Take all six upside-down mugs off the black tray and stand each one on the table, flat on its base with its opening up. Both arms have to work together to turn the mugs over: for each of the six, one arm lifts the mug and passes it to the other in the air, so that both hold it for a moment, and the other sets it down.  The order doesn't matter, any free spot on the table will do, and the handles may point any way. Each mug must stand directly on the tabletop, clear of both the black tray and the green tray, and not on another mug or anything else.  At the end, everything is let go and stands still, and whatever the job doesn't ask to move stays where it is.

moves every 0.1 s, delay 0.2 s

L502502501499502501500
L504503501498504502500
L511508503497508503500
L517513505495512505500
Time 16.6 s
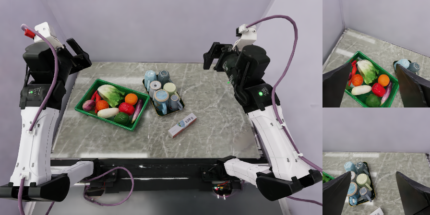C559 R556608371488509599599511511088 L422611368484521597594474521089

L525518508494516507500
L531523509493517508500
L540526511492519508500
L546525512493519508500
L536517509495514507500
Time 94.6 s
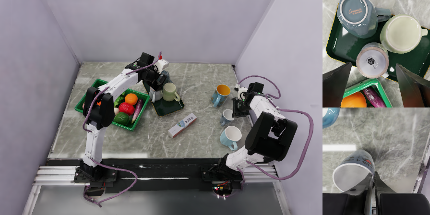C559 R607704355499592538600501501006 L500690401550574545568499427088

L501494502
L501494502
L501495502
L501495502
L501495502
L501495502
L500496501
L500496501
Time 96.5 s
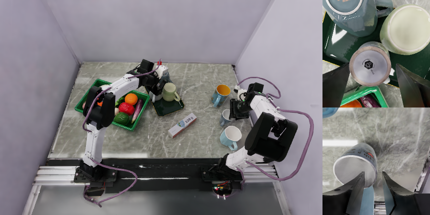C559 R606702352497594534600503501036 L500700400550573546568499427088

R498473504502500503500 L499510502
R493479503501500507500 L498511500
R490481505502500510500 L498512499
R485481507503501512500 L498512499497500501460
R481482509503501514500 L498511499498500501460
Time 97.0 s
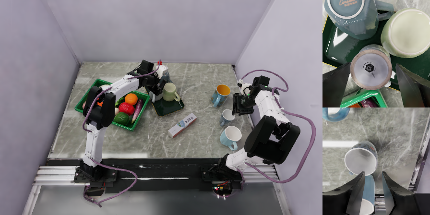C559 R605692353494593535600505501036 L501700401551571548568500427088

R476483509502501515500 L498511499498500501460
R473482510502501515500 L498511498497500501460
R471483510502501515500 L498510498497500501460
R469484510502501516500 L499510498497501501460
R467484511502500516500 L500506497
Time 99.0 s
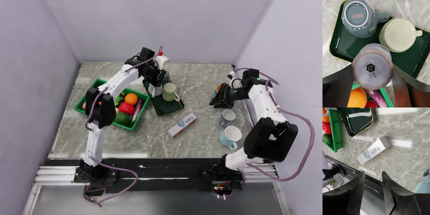C559 R570676357444575536579561495036 L500684401549576543568498427068

R465480509504500517500 L499443495499494485490
R466480508504500517500 L500442492497492479490
R466478509505500517500 L499438488495490474490
R466477509505499517500 L496429484496488471490
R474481508505499513500 L498430486500492476490
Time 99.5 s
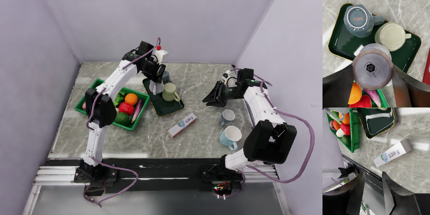C559 R558672359433564538567574493036 L500677400553574540573484433068

R483483507505499509500 L503429491507495481490
R482483507505499510500 L506426491508495478490
R477482506505499512500 L503430484505493474490
R470480505505498514500 L500434477502491470490
R467478506505498516500 L497431476502489467490
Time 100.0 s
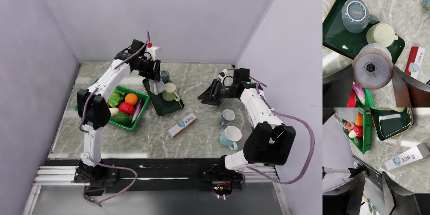C559 R553669360428557540559580493036 L498672396559570540576467444068

R467477508506499516500 L498431480504488465490
R467477508506499517500 L501433481505488464490
R467479508506499517500 L503436482505488464490
R467479508507499517500 L503439482505488465490
R468480509507499517500 L502438482505489465490
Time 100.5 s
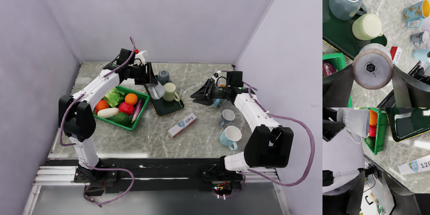C559 R542667361421546540547588492036 L495669385568559543573441464068

R469480509507499517500 L500437482505488464490
R469479509508499517500 L499437482505488464490
R469480509508499517500 L499437481506488464490
R469482508508499516500 L499437482506489465490
R472484509507499515500 L499437484507489467490
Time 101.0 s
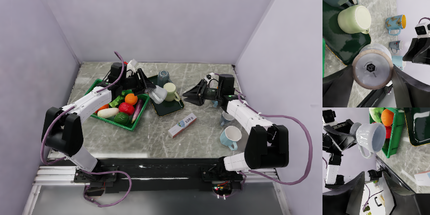C559 R531666362414531541530595491036 L493669374574542552555417489068

R478486509506500512500 L499438490509491472490
R482487509506501511500 L498440493509491474490
R485488508506501511500 L498442495510491476490
R486490507506501510500 L497446495509491477490
R488492507505501508500 L497448497510492480490
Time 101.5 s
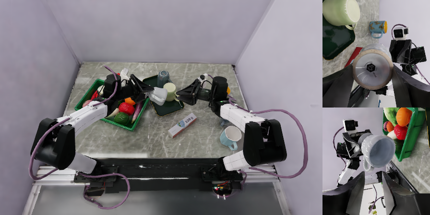C559 R524663363411518541517598493036 L492666369576528559533406502068

R488491506505501509500 L497447497510491479490
R488491505506501510500 L498447496509490477490
R489493505505501510500 L498448495510491478490
R491493504505501509500 L500447495510492480490
R492490504505501508500 L500446497512493482490
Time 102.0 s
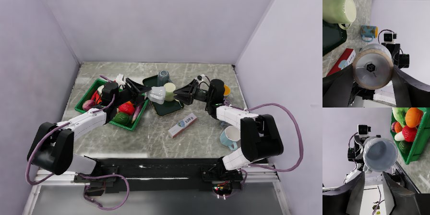C559 R520664364410510542507599493036 L490666367572521566517402513068

R494489504506501506500 L500445498513495485490
R495491503506501504500 L500447498514497488490
R496494503505501503500 L500449499515498490490
R497496502504501502500 L500451498515498491490
R497497502504500502500 L500452498515499492490
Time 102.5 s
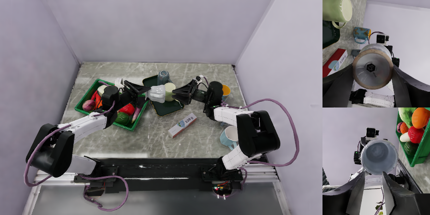C559 R519662364409504542502600495036 L490665367570517569508402516068

R497498502503500501500 L500456497515499493490
R498499501 L501465498512500494490
R499498501 L501478500508500496490
R500498500 L501490502504500498490
L500497502
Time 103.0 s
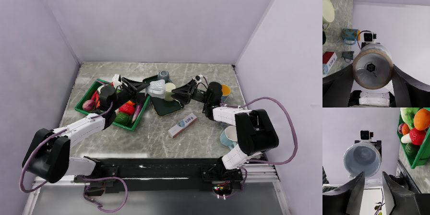C559 R518662365409502542501600497036 L490654366571505571502400505068

L500500502
L500501502
L500502502
L500502502
L500502502
L501502502
L501502502
L500502502
L500501502
hold
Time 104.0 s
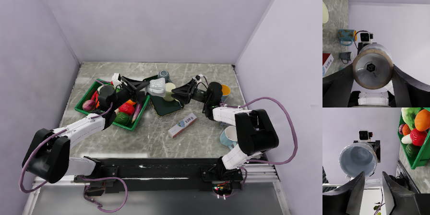C559 R518661365409501542501600498036 L490652366571502571501400503068

hold
hold
hold
hold
hold
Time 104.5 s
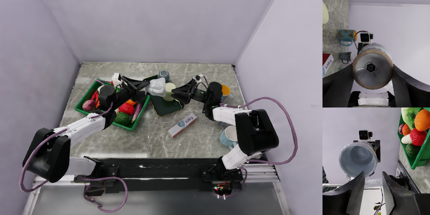C559 R518661365409502542501600498036 L490652366571502571500400502068

hold
R496500500
R491500501
R480501501
R470502502
R464502504
R463499508
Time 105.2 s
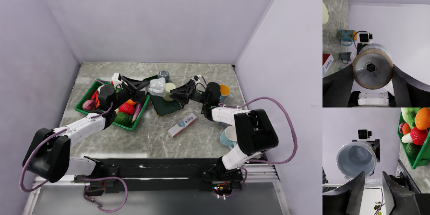C559 R514662363409502541501600496036 L490652366571502571500400502068

R471494511503503501500
R479492511503504501500
R489493510503504501500
R495494510502503501500
R497494509502502501465
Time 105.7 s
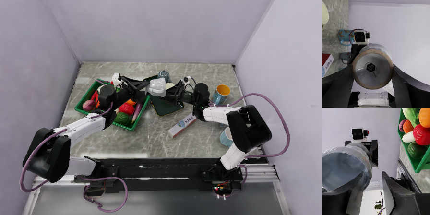C559 R503664363409503541502600496036 L490652366571502571501400502068

R497494508502501501465
R498495507502501501475
R498497506503501500490 L500495499
R498497505504501500490 L500495499
R499496505504501500490 L500495499
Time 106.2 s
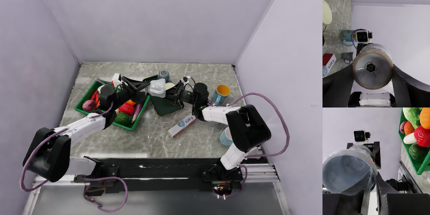C559 R503663364409503542501600494012 L490654366571504571503400503068

R499497504504501500490 L501495499
R500497503504501500490 L501495498
R500498502503501500490 L501496498
R500498502503501500490 L502496497
R502498502503501500490 L502497497
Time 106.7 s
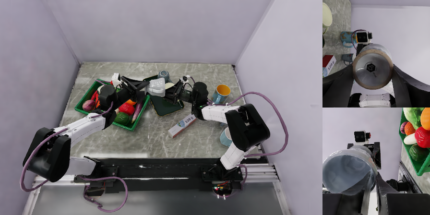C559 R502663365409503541501600494011 L489653367569504572502400503068

R503498501503501500490 L502497497
R505498501503501500490 L502497497500501499522
R506499501503501500490 L502497498500501499522
R508499501503501500490 L499497498500501499521
R509499499499500500495 L496501498
R518500497497499501495 L489503498501501503500
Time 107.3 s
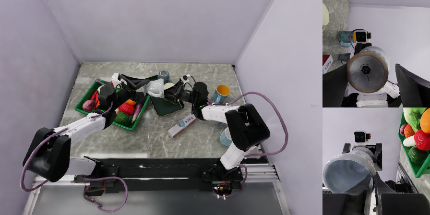C559 R502662365409501542502600500007 L490652367570502572498400504089

R526501496495499501495 L482504498501501504500
R535501492495500501495 L480504499502501504500
R541503488493501501495 L477506504502498505500
R542504480493500499494 L485509509502497506500
R538503474493498498494 L493511513503497508500
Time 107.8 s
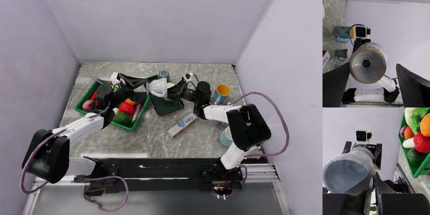C559 R509662366410500544502600504007 L488650365573500568496400504089

R533494466495495493495 L506519516504502514500
R533488459497493488495 L512527521506504519500
R535489456496492482495 L517535526508506525500
R537497455494493478495 L521541526509508528500
R537504456490493476495 L524544525510509531500
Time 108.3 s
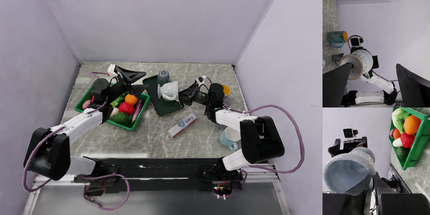C559 R522663362413510549513599502007 L488642369575493566498400491089

R536507455489493475495 L526547523510510532500
R537508452488493475495 L526550523509510533500
R536508449487494476495 L525552523509510533500
R536511448488495477495 L523556523509509533500
R536513448488496478495 L523561522509510533500
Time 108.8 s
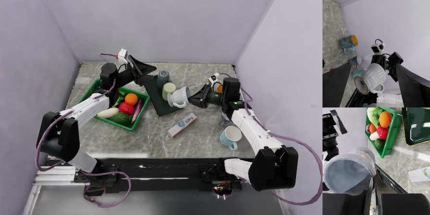C559 R537663354421539548546589504007 L498639378583496556516406469089

R534519448489496479495 L521569521508509532500
R532522451490497481495 L520575520507509532500
R519514460492497489495 L512571513502506526500
R511508468493498495495 L506566508499505523500
R510511469493499495495 L506566508501505523500
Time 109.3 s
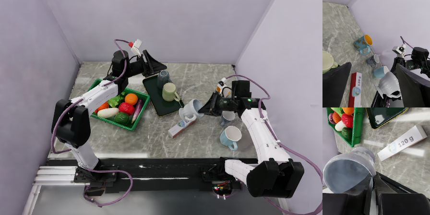C559 R552670342439566544574567501007 L508643387588506547532421449089

R514519468493500492495 L510567512504507524500
R515521468493501492495 L512569512504507524500
R516528465493502490495 L515578513504508526500
R508522470492502495495 L507571507501506523500
R510526470492503492495 L509571510504507525500
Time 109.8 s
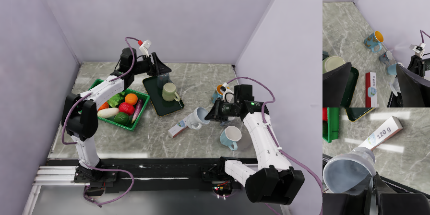C559 R560676337452577543586551504007 L513651392590514542539432438089

R505518475493503497495 L503563505501506522500
R506524475493503492495 L507566509504507524500
R506527475493503489495 L509572510506509527500
R505531476494503484495 L509577510508510530500
R501524480494503490495 L503573505504508527500
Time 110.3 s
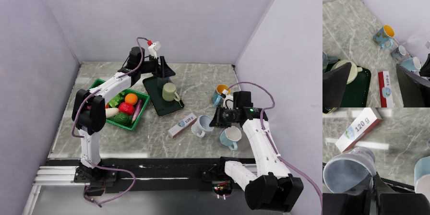C559 R566684332468585542594534503007 L519658396590521538543445428089

R502523485496505488495 L499575502504508528500
R501521490497507487495 L495571501506508529500
R499525490497507484495 L495569503509509531500
R497520490497508490495 L493566498505508528500
R500519492497511494495 L491567494504509529500
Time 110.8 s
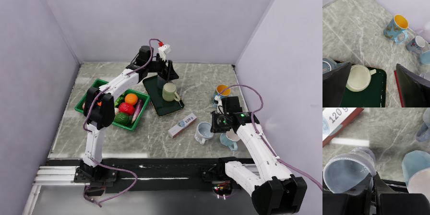C559 R568693328489591539599507510007 L525667401589532534543468416089

R502518492498512497495 L487567493504509529500
R500518492497511499495 L486563494504508527500
R497518490497509502495 L485563492503508527500
R497517490496508503495 L485562491503508526500
R497516490497508504495 L485560491502507525500
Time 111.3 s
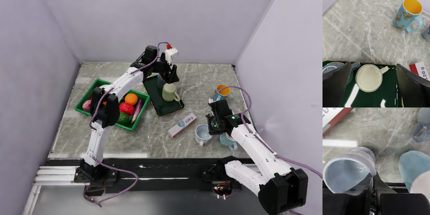C559 R569697328501592540600496508007 L526671402585541532541486410089

R496515490497507505495 L485559491500506523500
R496515489496507505495 L485557491497505520500
R495514489496507506495 L485555491496504518500
R495512489496507506495 L485553491494503516500
R496511489496507506495 L485551490494502515500
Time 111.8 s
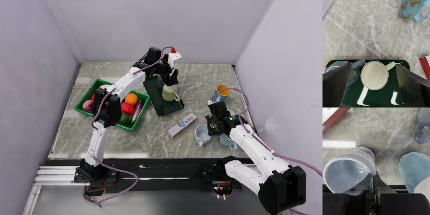C559 R569700328502591541600495507007 L526675402582548532537498407089

R496509488496507506495 L486550490493502515500
R496509488496507505495 L486550490493502515500
R496509487495507505495 L486550489493502514500
R496509487495507505495 L486550489493502514500
R496508488496507505495 L487547489493502513500
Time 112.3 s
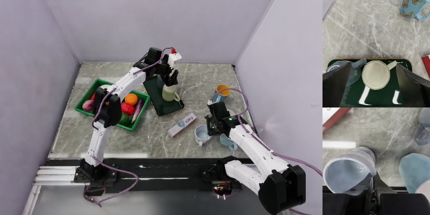C559 R569701328502591541600495506007 L526676403581548532537500407089

R496506490496505505495 L488542488492502512500
R497505491497503504495 L490532488493502509500
R498504493497502502495 L493518490495502506500
R499503494497501501495 L496506493497501503500
R500502495 L499497497
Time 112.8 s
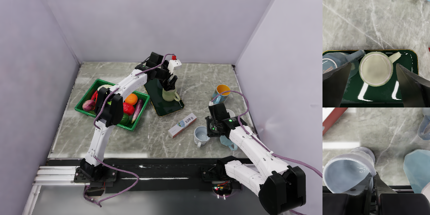C559 R568702327501592540600499501007 L523688401576558529536499407089

R501502496 L501494499
R502502496 L502493501
R502501496 L502492502
R502501496 L501492502
R502501496 L501493502
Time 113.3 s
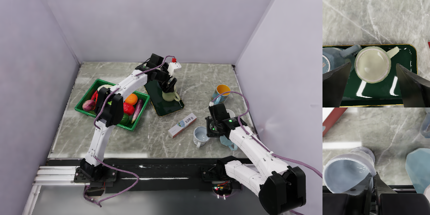C559 R568703326500592540600500499007 L522690399575561526535498406089

R502501497 L502493502
R501501498 L501493502
R501501498 L501493502
R501501498 L501493502
R501501498 L501493502
R501501498 L501493502
R501501498 L501493502
R501500498 L501494501
R501500498 L501496501
R501500498 L501497500
L500497500
R501500498499499499525 L501499500
R501500499499499499525 L501501500
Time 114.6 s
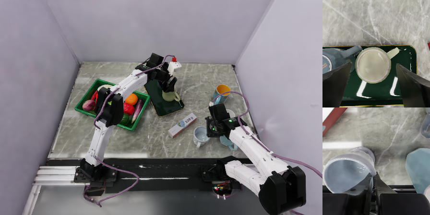C559 R568703326500592539600500500007 L522689399575561527535498407089

R500499501501500500522 L501507500
R497495511506501502500 L501514500
R497491514507501502506 L500522499
R497488513507501502506 L499532497
R497479512507501502505 L498534495
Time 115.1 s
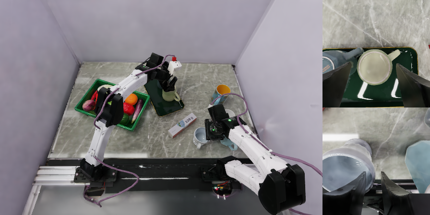C559 R569704322501595532600498502031 L523689400576559528536499407089

R497471512506501502500 L498531496
R497470512506501502500 L499525497
R498472509505501501500 L499522497
R499478505503501501500 L499521497
R499480503 L498523496
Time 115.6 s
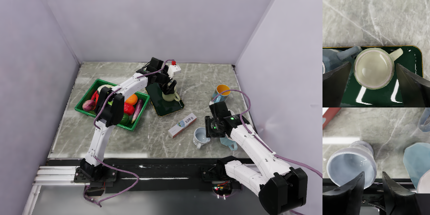C559 R568698324500593536600499501036 L523695400576559528535500406089

R499480505503501501500 L497523495497500502500
R499482506503501501500 L497524494497500502500
R499484506503501501500 L497525494496500502500
R499484506503501501500 L497524494496500502500
R498484506503501501500 L497522495496500502500
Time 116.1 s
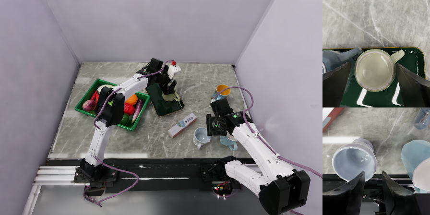C559 R568694324500594535600499501036 L523695401576558529535501406089

R498485506503501501500 L497523494496500502500
R498488507504501501500 L496523494496501502500
R499491507503501501500 L496523494496501502500
R499493507503501501500 L496523494496501502500
R499493507504501501500 L496523493496501502500
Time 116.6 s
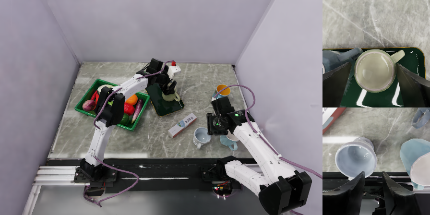C559 R568691324500594535600499501036 L523696401577557530536501407089

R498492507504501501500 L496521494496501502500
R499493507504501500500 L498515496497500502500
R499494506503501500500 L499508499
R500497504 L499506500
R501499503 L499506500
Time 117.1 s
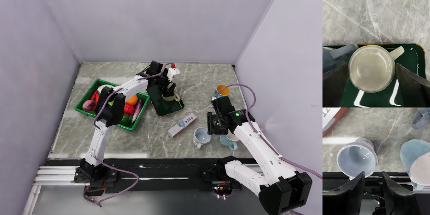C559 R568690325500593536600500502036 L523700399576559528535499406089

R501500502 L499506500
R501500502 L499504500
R501500502
R500500502
hold
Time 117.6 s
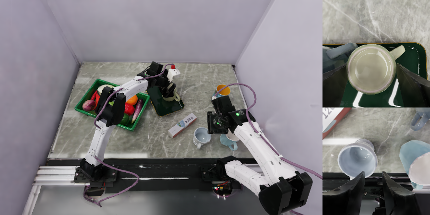C559 R568689325500593537600499501036 L523701399575560527535498406089

hold
R499499501500500502500 L500499500500500500460
R498499501500500504500 L500499500500500500460
R495496503500500508500 L500499500500500500460
R492494504500500512500 L500499500500500500460
